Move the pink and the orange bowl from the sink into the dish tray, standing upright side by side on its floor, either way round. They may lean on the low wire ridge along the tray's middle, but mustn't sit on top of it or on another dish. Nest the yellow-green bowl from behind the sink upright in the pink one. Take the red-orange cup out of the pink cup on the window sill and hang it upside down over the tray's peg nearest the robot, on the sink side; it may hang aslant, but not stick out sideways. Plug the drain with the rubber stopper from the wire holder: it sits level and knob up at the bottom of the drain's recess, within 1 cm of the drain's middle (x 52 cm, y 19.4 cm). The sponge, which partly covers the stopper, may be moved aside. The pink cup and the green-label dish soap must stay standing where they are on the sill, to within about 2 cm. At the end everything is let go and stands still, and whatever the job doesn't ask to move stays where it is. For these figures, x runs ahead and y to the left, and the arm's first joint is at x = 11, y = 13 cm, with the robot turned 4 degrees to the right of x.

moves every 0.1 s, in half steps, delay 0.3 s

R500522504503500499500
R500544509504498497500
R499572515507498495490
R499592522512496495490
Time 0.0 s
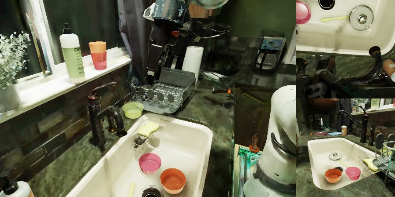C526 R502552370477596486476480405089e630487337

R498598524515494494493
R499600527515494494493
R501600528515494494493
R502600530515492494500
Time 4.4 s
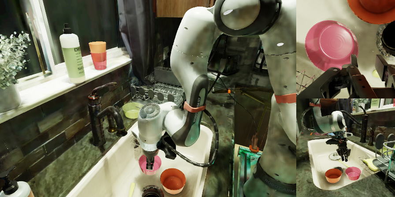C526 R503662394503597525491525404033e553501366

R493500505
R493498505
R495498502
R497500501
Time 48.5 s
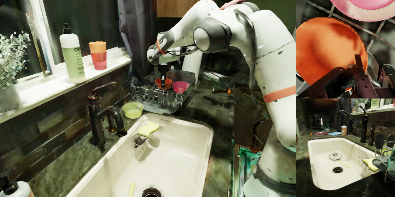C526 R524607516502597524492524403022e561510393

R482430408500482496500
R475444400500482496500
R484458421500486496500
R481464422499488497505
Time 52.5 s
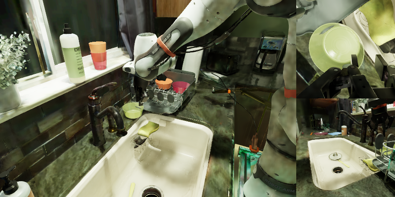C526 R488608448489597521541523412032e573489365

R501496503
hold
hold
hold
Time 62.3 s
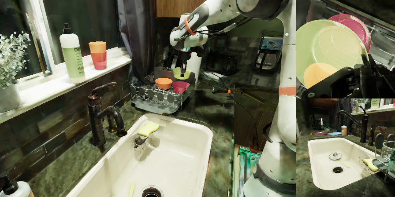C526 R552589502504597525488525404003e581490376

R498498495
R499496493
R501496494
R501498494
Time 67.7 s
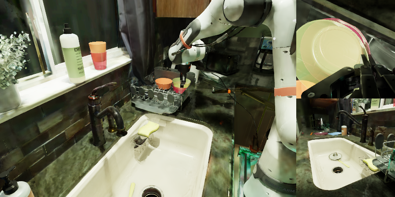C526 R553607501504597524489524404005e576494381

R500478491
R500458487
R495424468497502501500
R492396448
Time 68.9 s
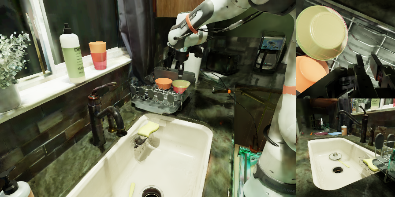C526 R545588487503598519485519403024e586487370

R441498404497512501506
R441496404497512501506
R442496405497512501506
R443496408499510502500
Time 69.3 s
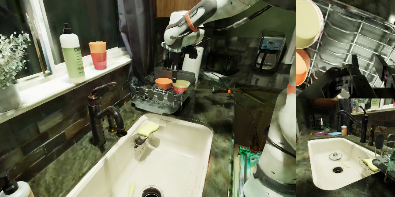C526 R535588476503599516481516403031e588485366

R445498409499510502505
R445500409497510501505
R445502409498512499500
R444508410498512499506
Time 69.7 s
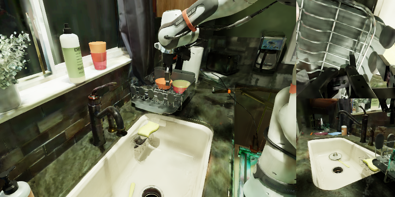C526 R523588463502599512477512403040e589485363

R443514412497512501506
R445518413497512501500
R447528417497514501500
R446536419496514503500
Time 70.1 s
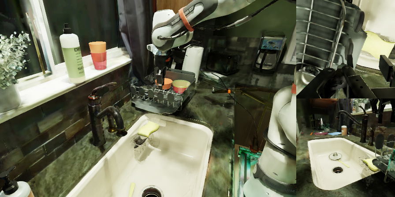C526 R513589452503599510474510404048e588484362

R443544421495514502500
R442558430495514504505
R442568439496514503505
R444576444498514504500
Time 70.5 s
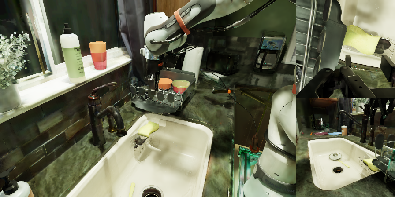C526 R505593441503600507470507405049e585485361

R449584452498514504500
R452590458498514504500
R455592462498514504500
R459590466498514504500
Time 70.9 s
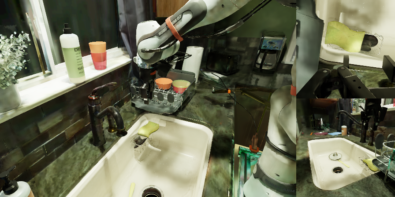C526 R497603433502600503466504406053e579487362

R463580468498512504500
R467568473501512503500
R471556478501510503500
R476542482503510504500
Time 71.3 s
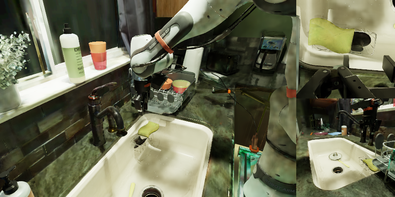C526 R493614429502600500463501407053e572489363

R476532485503508504500
R480526487503508504500
R482522488501508503500
R482522488501508503500
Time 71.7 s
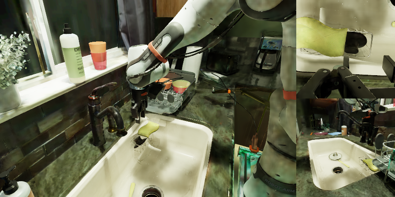C526 R490622426501600499461500408053e567492364

R481520490503508504500
R481522490504506502500
R482520490504506502500
R486514492504506502500
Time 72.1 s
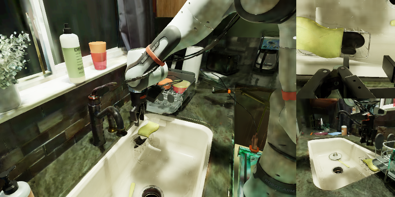C526 R489624425501600498460499408053e565493364

R488510493504506502500
R488506496504506502500
R489504494504506502500
R489502494504506502500
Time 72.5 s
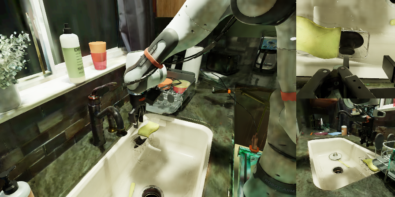C526 R488626425501600498460499408053e564494364

R489502494504506502500
R492504493
R496504495
hold
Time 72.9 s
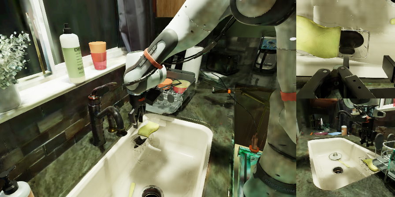C526 R487626424501600499458499409053e563494364

R504502500
R506500501
R506498501
R506498501
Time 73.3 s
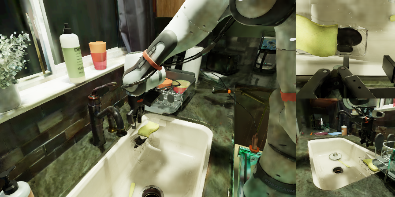C526 R486627424500600500457500410053e563494364

R506498501
R506498501
R504498500
R504496502
R504496502
R504496502
R502496501
R502496501
R503496499
hold
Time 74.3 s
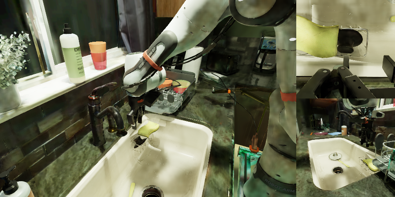C526 R486627424500600500457500410053e563494364

hold
hold
hold
hold
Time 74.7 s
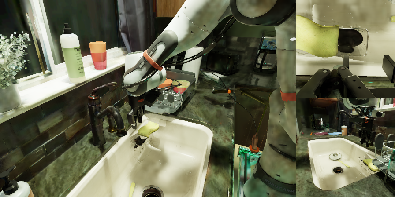C526 R487627424500600500457500410053e563494364

hold
R504520497500502500500
R507540495500506500500
R512566491500508500500
R513590489499512502500
R506580489497510501500
R499582490497510501500
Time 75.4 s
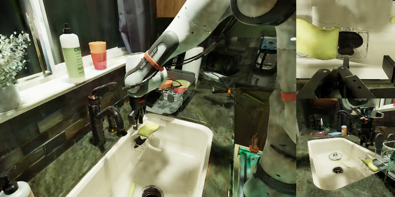C526 R489631423501600501456501410053e562494364

R495582493497510501500
R490580497498508504500
R489580499498506504500
R493562512
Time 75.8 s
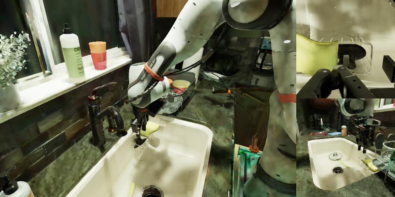C526 R491640422501600501454501411053e558497365

R498544524
R502526535
R500514541
R499510543
